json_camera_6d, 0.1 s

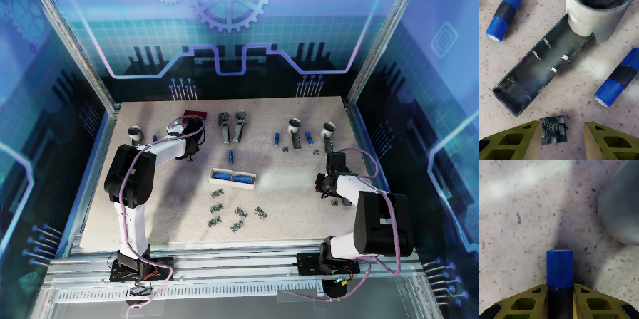R 336 109 982, 15 18 97, 94 29 -19, 18. L -244 -41 1041, -39 0 92, 82 -45 35, 33. Camera 901, 0 -54 -84
{"right": {"position": [0.336, 0.109, 0.982], "rotation": [0.312, -0.942, 0.123, 0.939, 0.286, -0.192], "gripper": 0.018}, "left": {"position": [-0.244, -0.041, 1.041], "rotation": [-0.413, -0.895, -0.170, 0.825, -0.447, 0.346], "gripper": 0.033}}

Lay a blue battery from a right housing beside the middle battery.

{"right": {"position": [0.330, 0.098, 0.935], "rotation": [0.331, -0.925, 0.189, 0.933, 0.291, -0.211], "gripper": 0.010}, "left": {"position": [-0.227, -0.073, 1.029], "rotation": [-0.158, -0.987, 0.029, 0.979, -0.153, 0.138], "gripper": 0.046}}
